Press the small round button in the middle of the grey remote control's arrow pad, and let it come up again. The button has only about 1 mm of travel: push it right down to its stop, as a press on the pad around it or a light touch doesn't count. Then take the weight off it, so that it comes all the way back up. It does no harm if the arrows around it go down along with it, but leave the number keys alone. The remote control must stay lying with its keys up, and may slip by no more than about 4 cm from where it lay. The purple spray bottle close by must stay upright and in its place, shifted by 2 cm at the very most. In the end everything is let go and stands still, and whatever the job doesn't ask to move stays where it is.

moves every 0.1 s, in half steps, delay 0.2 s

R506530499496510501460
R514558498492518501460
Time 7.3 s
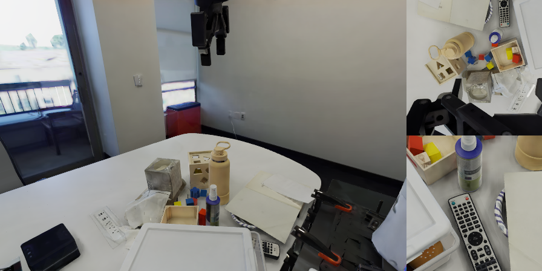C521 R509506381508597525457526413088e618440324

R518584497489526504460
R514570498489522504460
R516574499489524506460
R518576499487528508460
R520588499487532508460
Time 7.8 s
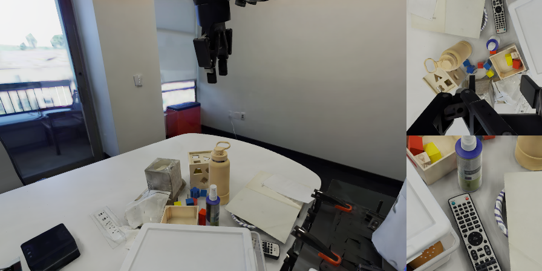C521 R512517380511598519448522417049e617440325

R516568499489526506461
R518570499489526506471
R518574499487528508480
R522586500487532508489
R518566501489524506500
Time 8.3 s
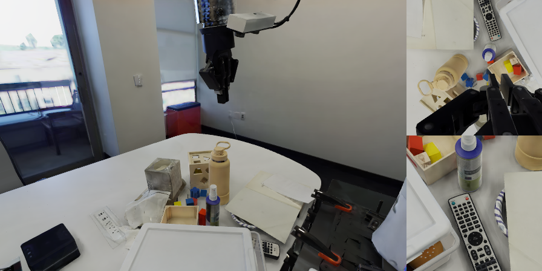C521 R515530380512599512437516424007e616440326

R518570501489526506500
R518574501489528506500
R520584501487532506500
R516566501491526506500
R519570503489526506500
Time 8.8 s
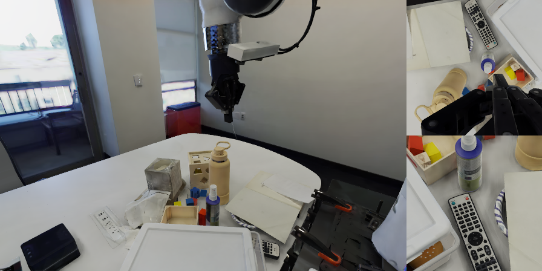C521 R520545380511599502424510436000e614440328

R518574501489530506500
R523584502487532506500
R516566501491526506500
R516568501489526506500
R516574501489530506500
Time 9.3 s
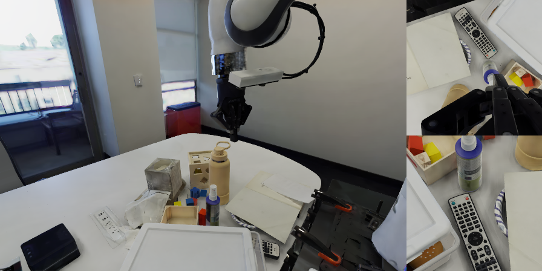C521 R524560381509599494415504448000e611440331

R521584502487534506500
R517566503491526506500
R517570503491526506500
R516574501489530506500
R520586501487534506500
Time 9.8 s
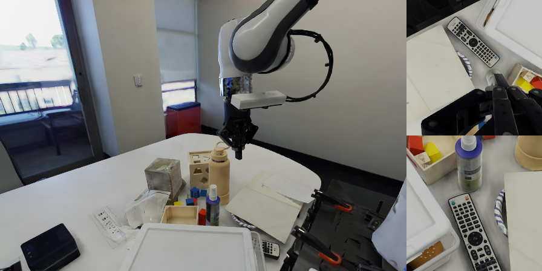C521 R527573381505599486408500461000e607441336

R516568501490526504500
R516572501490526504500
R513576502489528504500
R516586501489532504500
R515568504490524504500
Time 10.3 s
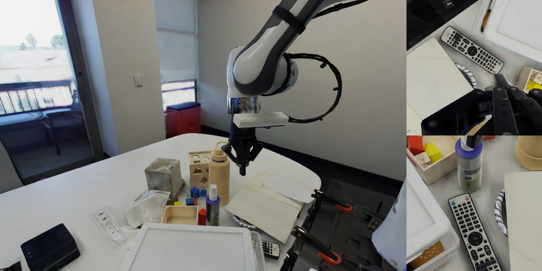C521 R530585380501598480403496475000e601442342

R514572502490522504500
R513578502489524506500
R514588500489528506500
R513570502490522504500
R512576500496514501500
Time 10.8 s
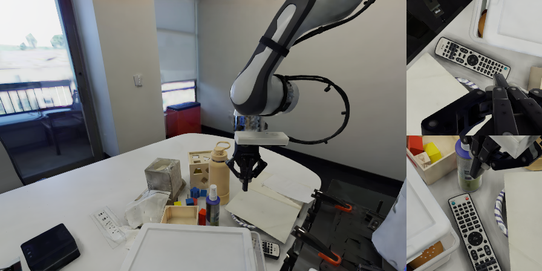C521 R533599379495596473401493493000e594445349

R508578497498506502500
R503588493
R499570496
R497576496
R493580497
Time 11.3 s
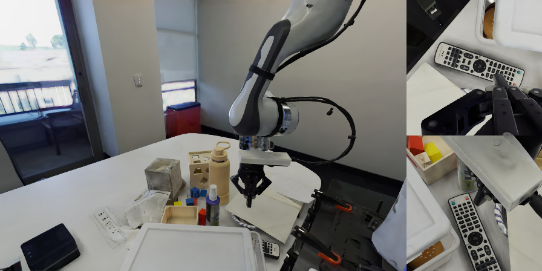C521 R537615377493595471400493500000e584452359

R493586495
R493574495
R491568495
R487558496
R485550496
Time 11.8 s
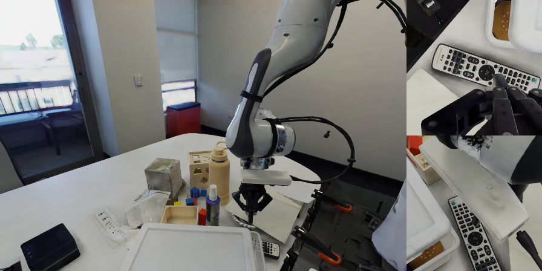C521 R538628375494595470400493499000e576461368

R487544498
R488538500
R490530500
R490526502
R490524502
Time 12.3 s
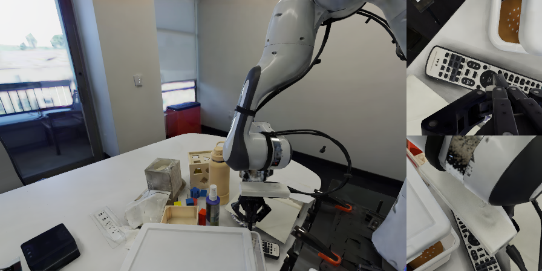C521 R537635373494595470400493499000e572468374

R492522501
R492522501
R492516503
R492510503
R493506505
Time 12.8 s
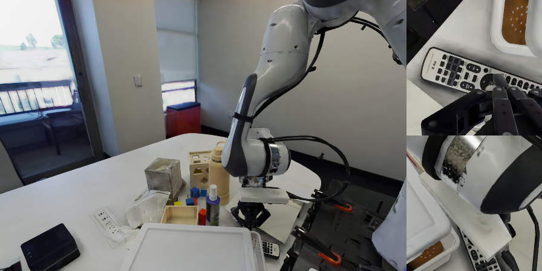C521 R537639373494595470400493499000e571471376

R493502505
R493500507
R495500507
R497500505
hold
